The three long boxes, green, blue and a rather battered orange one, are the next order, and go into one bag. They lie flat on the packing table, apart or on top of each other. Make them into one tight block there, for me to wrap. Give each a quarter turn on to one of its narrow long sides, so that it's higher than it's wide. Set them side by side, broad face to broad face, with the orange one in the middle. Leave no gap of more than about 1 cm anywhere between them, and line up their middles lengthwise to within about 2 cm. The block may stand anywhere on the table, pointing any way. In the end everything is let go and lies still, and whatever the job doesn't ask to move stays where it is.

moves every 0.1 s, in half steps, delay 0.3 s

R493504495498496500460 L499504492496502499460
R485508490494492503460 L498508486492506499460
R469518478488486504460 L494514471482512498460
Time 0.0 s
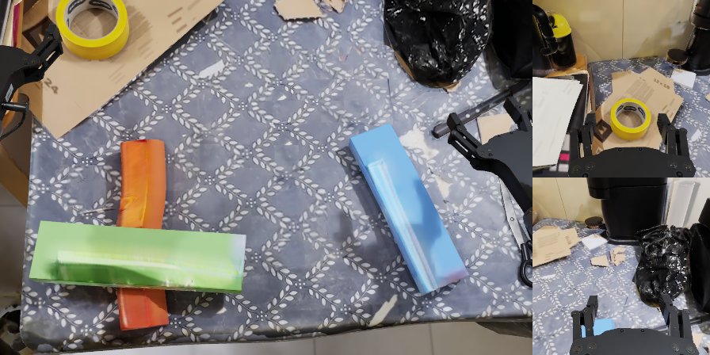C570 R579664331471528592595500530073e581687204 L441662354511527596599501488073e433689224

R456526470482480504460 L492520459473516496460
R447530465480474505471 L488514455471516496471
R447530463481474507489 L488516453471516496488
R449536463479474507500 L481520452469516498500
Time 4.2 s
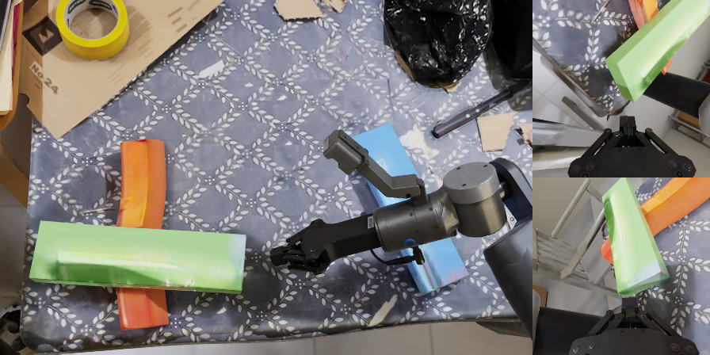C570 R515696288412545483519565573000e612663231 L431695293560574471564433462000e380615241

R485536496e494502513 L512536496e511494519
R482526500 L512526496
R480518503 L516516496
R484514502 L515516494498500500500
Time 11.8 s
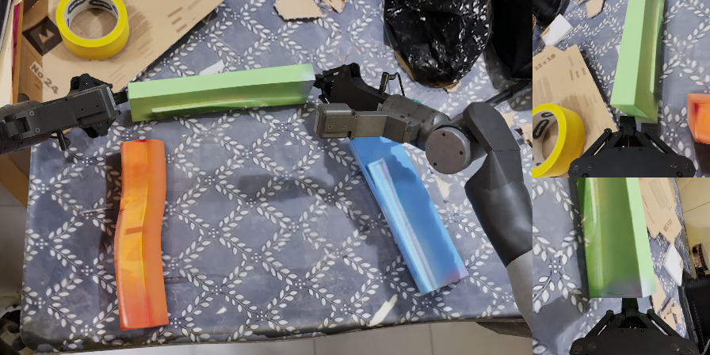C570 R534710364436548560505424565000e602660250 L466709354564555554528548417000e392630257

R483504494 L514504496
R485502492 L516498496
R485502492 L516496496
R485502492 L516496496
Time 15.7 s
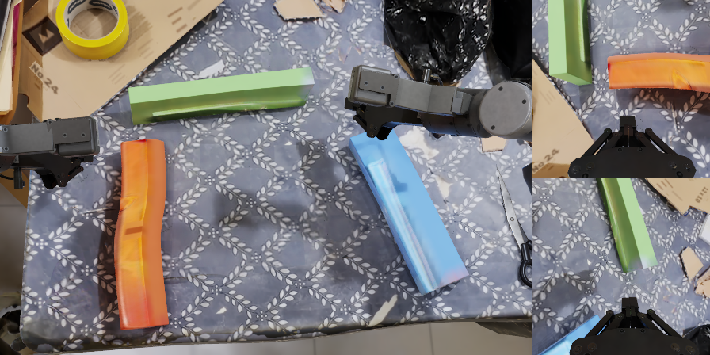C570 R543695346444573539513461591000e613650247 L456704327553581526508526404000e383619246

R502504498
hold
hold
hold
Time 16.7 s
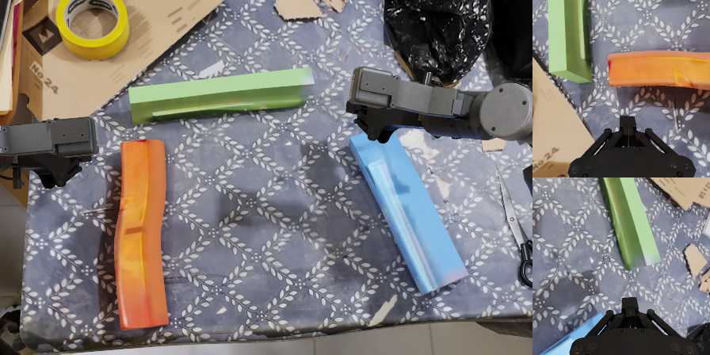C570 R544696345445574538514463592000e613650247 L455705327553581526508526404000e383619246

R502488484488502498500 L550520499
R504486481488504500500 L557506506497510496500
R506488481486504500500 L557506504497516494500
R505490479486504498500 L563506506497518494500
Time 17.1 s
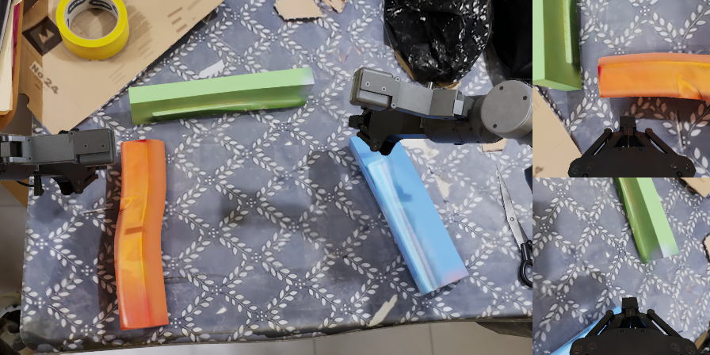C570 R545698339446579530517475595000e613649247 L460714328552581525507525404000e387623252

R506490481484506498500 L573506502495520493500
R505488479484504498500e507472509 L578504497495522491500e544530539
R507488481484504498500e509468509 L578504493495524493500e545532536
R509490491492504497500 L554504495495516495500
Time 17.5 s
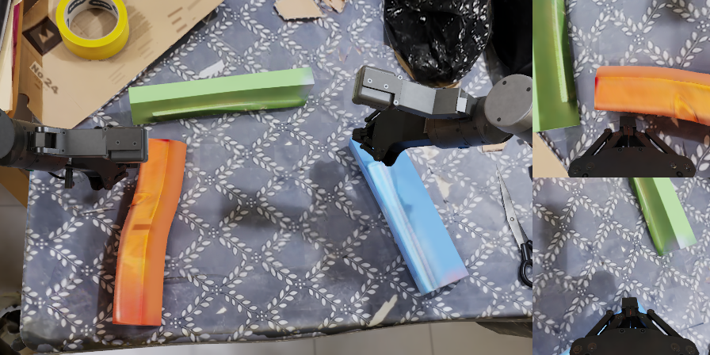C570 R547699333448583522520487597000e614647247 L472715329557580518497523403000e393625259

R507490489492504497500 L553502491495514495500
R506490481486504498500 L563504485495518493500
R503488490490502499500 L555502487497516492500
R505490491492504499500e507472507 L550502483497516494500
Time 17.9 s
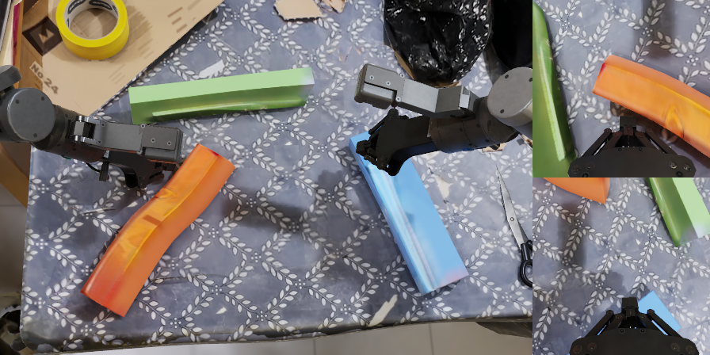C570 R548699328450585513523498597000e615644248 L485716328562578506485520403000e401629265

R506492483486504498500e507468507 L562502478495520493500
R509492489492502497500 L554500481495516495500
R505490489490504499500 L547502477495514495500
R508492483486506498500 L558500468495520493500
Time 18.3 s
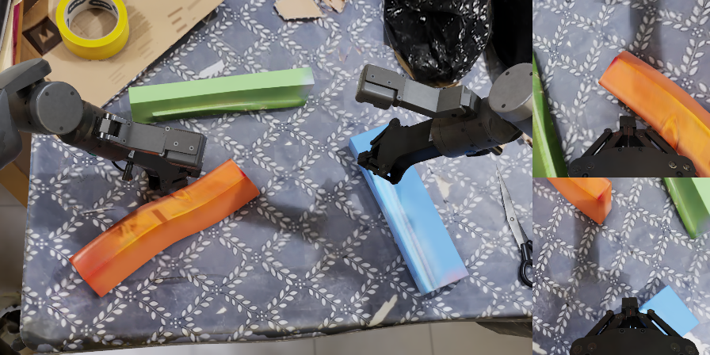C570 R548699324450586507525507596000e616642248 L493716326565576498476519405000e407631269

R505490491492502499500e505472507 L549500471495516495500
R503490492492502499500e505468507 L546500468495514495500e527522506
R510492486487504496500 L553500459495520493500e531526506
R507492491492504497500 L548500463495516493500
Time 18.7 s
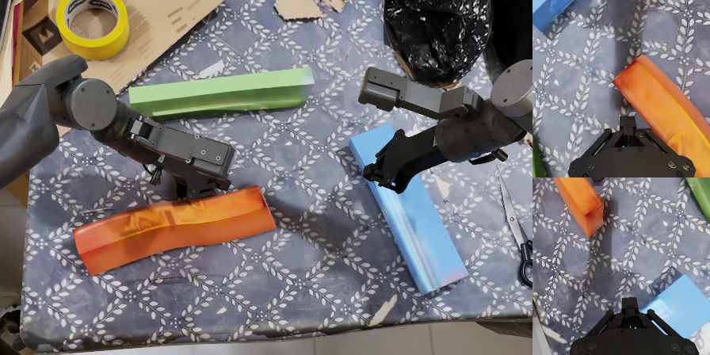C570 R549699319451587498528518594000e616639249 L505716320567573486463517409000e415634273

R505490491492504499500 L542500466497514494500
R506490483486504500500 L544498456495518495500
R508492483486504498500e501468510 L547498447495522493500
R506492485488504498500e503462510 L542500454495518493500
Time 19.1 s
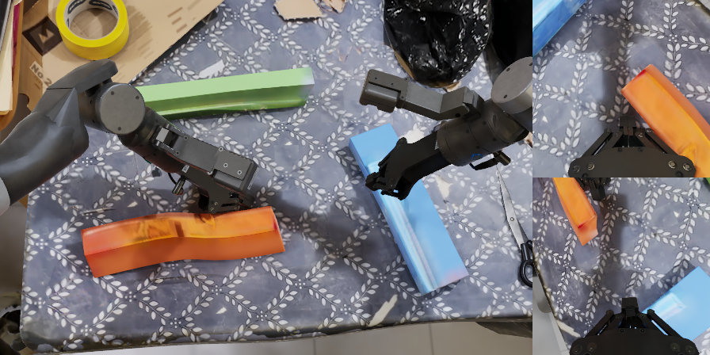C570 R551699315452587491531526592000e617635250 L514716314568570477454516413000e421637274

R513494488489504495500 L522482481495510497500
R509494489490504497500 L506462503494504499500
R505492493492504499500 L502452512494496501500
R502490500e499474506 L505458505494494503500
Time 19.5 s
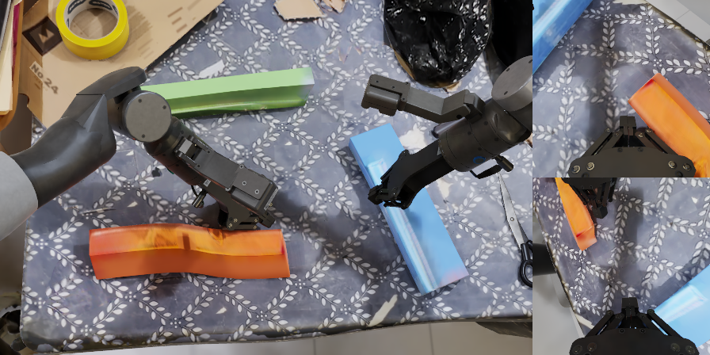C570 R552699310452586482534536587000e617631251 L521715306567566466444515419000e426639275

R501490504e499470508 L504464497494496501500
R505492505502500498500 L504470497494496501500
R503492504 L504476499496496501500
R499490504500500500500 L504478497498498500500
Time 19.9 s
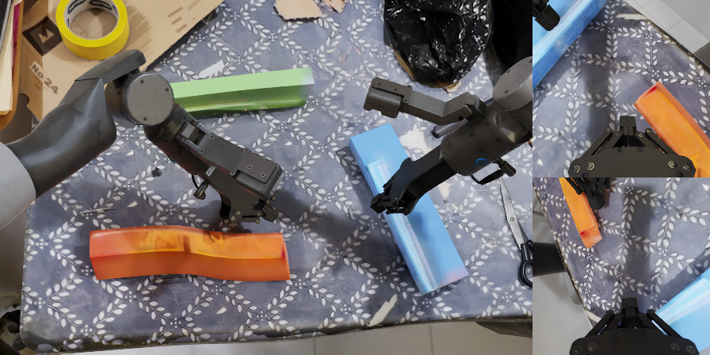C570 R552699307452585478536542584000e617629252 L521708307566566464445510417000e426636276

R499490504e497476508 L504480497498498500500e499476504
R501492506e497470508 L504480499496498501500e501474506
R505492507 L502484500498498502500
R501492508500500498500 L504486497
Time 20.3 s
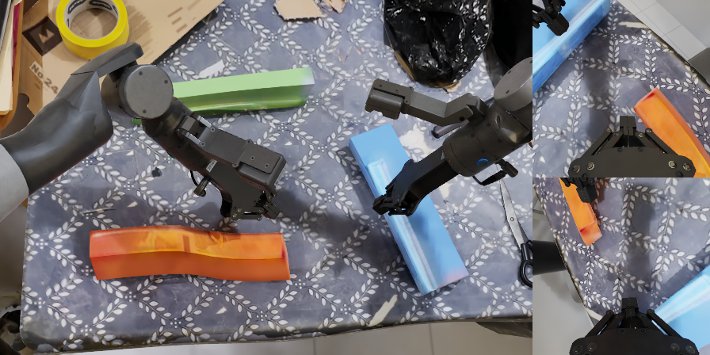C570 R552699307452585477536543583000e617627252 L521704306567565464448507415000e424634276

R499492504 L504492497
R501496504 L502496500
L502496500
L504496499
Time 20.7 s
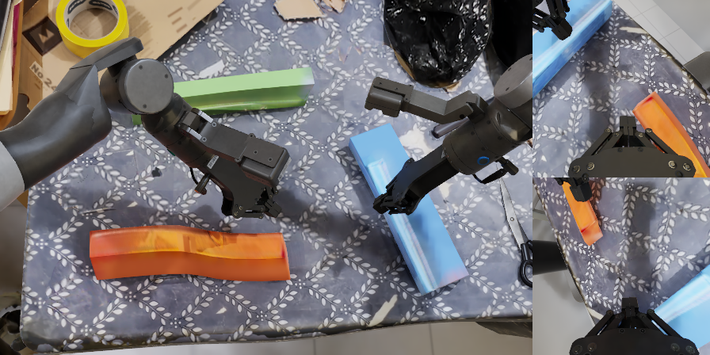C570 R553699307453585477536543583000e617624253 L521701306566566464449505414000e424630277

L504496499
hold
hold
R495502497 L487500496498496502500
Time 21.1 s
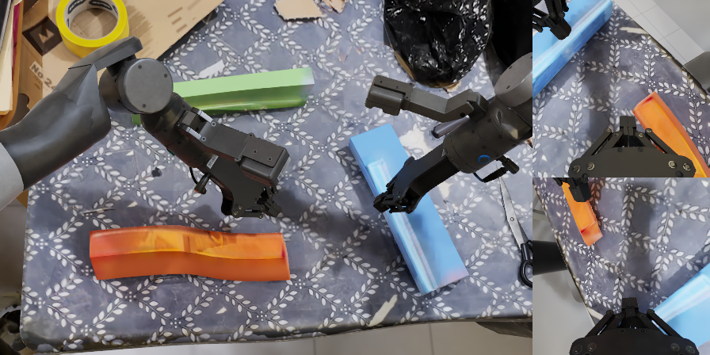C570 R553698307453585477536542583000e617623253 L521701306567565464449505414000e424630277

R491502495498500500500 L471500494497494505500
R484504488494500501500 L446502491495492507500
R482508484490502499500 L432504487493492507500
R481510482490502499500e490484515 L430504487493492507500
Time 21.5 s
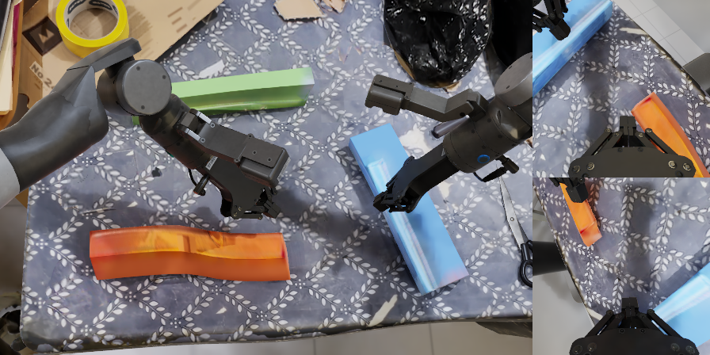C570 R552698308453585477537542583000e616623254 L520701306567566465450504413000e422630276

R481512480490500499500e490482515 L430504487493490509500
R488508485492500497500 L427504486493490509500
R484506486492502499500 L425504486493490509500
R489506491494502499500 L452502490497494505500
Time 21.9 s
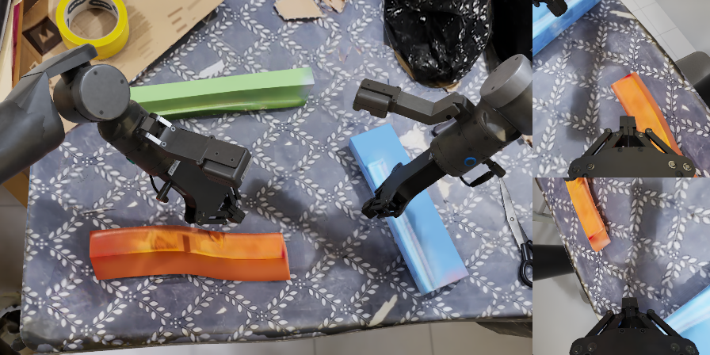C570 R548699305452584473537547580000e615622255 L507701304565567466456498410000e412628272

R488508487494500499500e489488512 L452502490497494505500
R483512482490500499500e488486514 L438504486493492507500
R486510486492500497500 L423506486493490509500
R491504491 L450504491497494506500
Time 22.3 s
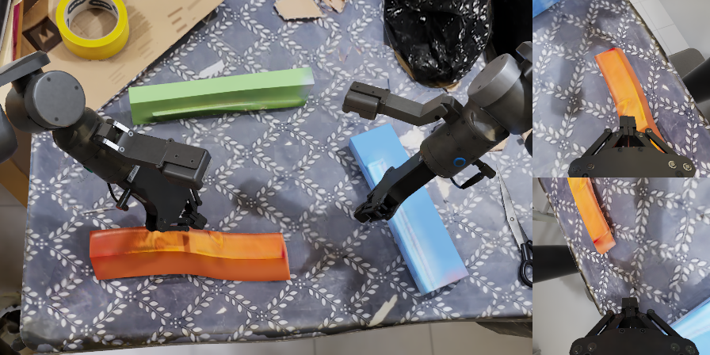C570 R546700304453583470538549578000e614621257 L496702302564569467461493408000e404625268

R488504489494502499500 L452502488495494507500
R482506486492502499500 L437502484493492509500e472480473
R479510483490500499500e484488516 L423506486493490509500e465478468
R488512484492500499500e488484514 L450502491497494506500
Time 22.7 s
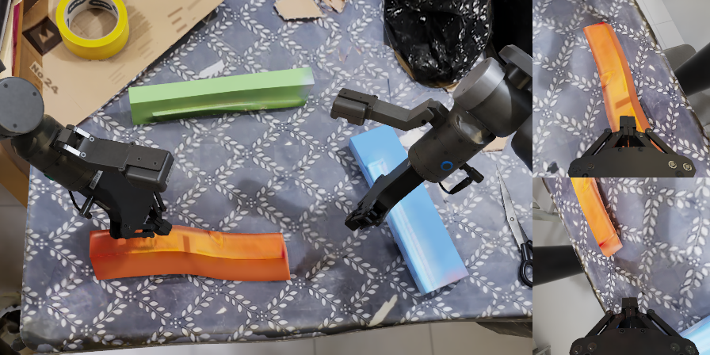C570 R543701301453582466539553575000e612620260 L484702299563571468467487406000e396623262

R495508491495500497500 L452502490497494505500
R486504490494502499500 L438502486495492507500
R482506486492502499500 L428506488493490509500
R488508487492500499500 L452504490495492507500
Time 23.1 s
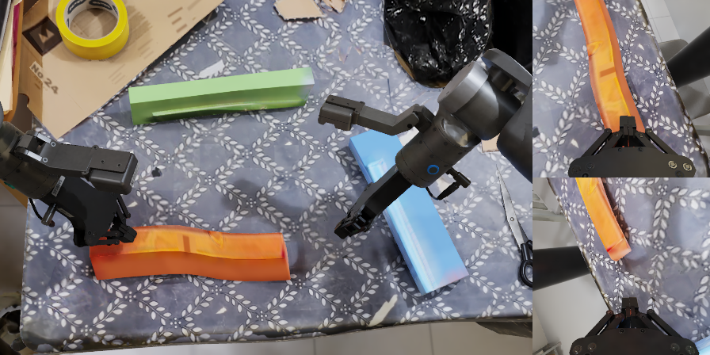C570 R540702298453580462540557572000e609618262 L472703297561573469473482405000e391620257

R490510485492500499500e487488512 L460502491497494505500
R492512485492502499500e487486512 L460502491497496505500
R497506492 L463502493497496505500e492484489
R495502495 L469502494497496505500e495482493
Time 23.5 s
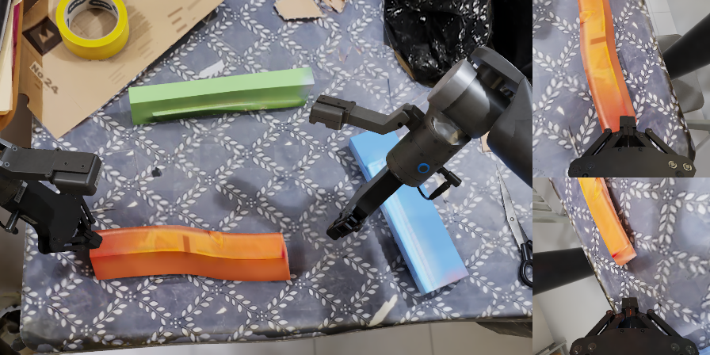C570 R537702298453579460540559570000e608618264 L462703295560575470479478405000e387619252

R493502495496500501500 L473502498
R493502495e489488510 L479502497498496502500
R497504494e489486508 L481502496
R501504496 L481502496498498502500
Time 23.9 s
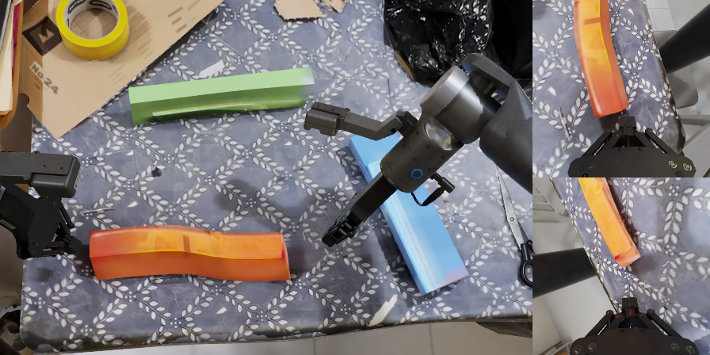C570 R536704296453578458541561568000e606617265 L455703293558576470482476405000e385617249

R497500496498500498500 L481502496e500486500
R495500495 L481502496498498502500e500484500
R497500496 L486502500
Re493490505 L494500501
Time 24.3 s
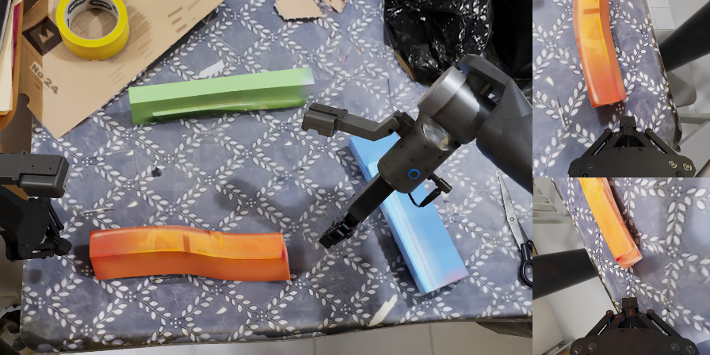C570 R535704295453577457541562566000e605615266 L451704293558576470484474405000e384616248

Re493490505
hold
hold
hold
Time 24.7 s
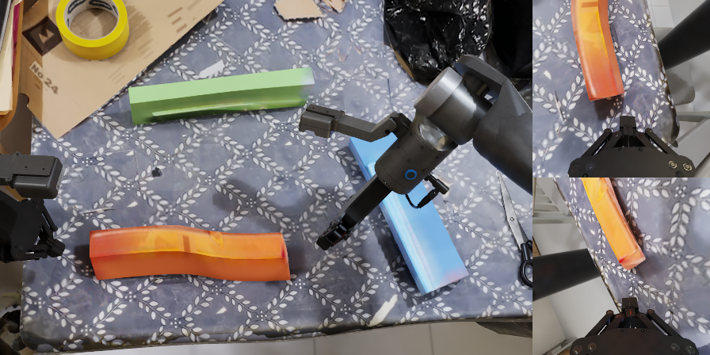C570 R534704294453576456541563566000e604614267 L450704292558576470485474405000e384614248

hold
hold
hold
hold
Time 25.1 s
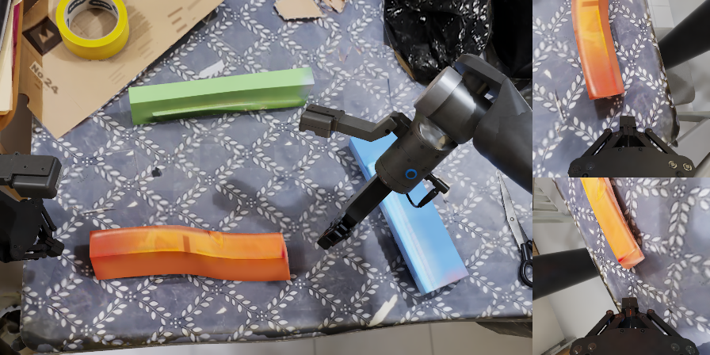C570 R534704294453577456541563566000e604614267 L449704292558576470485474405000e384614248

hold
R498510500 L502510500
R496518501 L504518499
R494540497 L508536497
R491554493 L510546497
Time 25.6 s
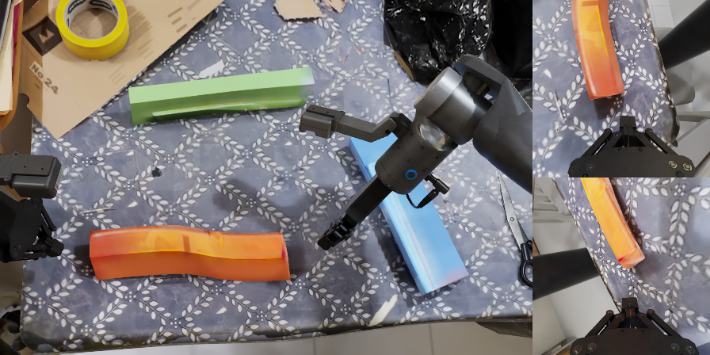C570 R534704295453577456541563566000e603614267 L449704292558576470486474405000e384615248

R493550491 L509544495
R487534494 L516530496
R481524493 L520520497
R479520493 L520516497
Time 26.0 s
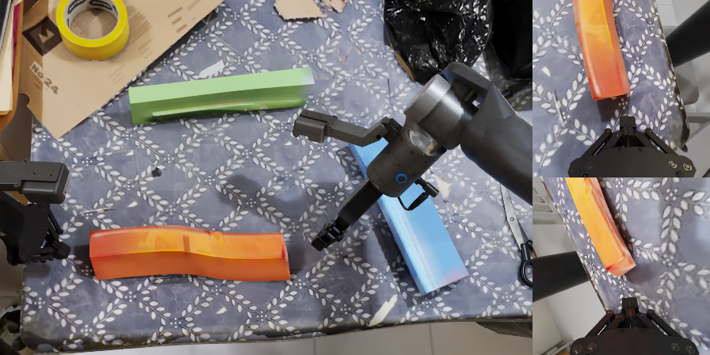C570 R533711295454577457541562567000e601617269 L450710293558576471486474404000e385617250

R485518492 L518512498500498500500
R491514493 L514510498
R489510493 L516504496
R487508492 L518502498
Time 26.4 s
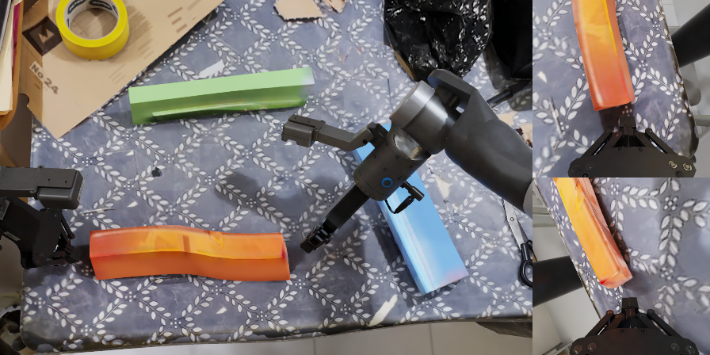C570 R530714296453577457541562567000e599619271 L453714292558576470486474405000e387618252

R485508490 L520502497
R486508490e487502508 L518502498
R492508489e489500508 L512500496
R497502492 L510500497
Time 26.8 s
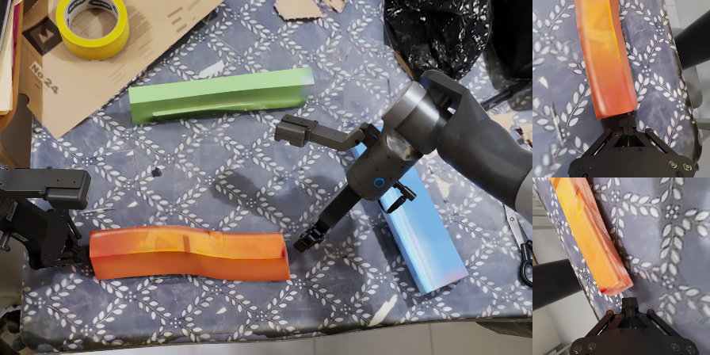C570 R527715296453577457541562567000e598620272 L456715293558577471487474404000e387618253

L510500497
L510500497
R496498499 L508500497
L508500497
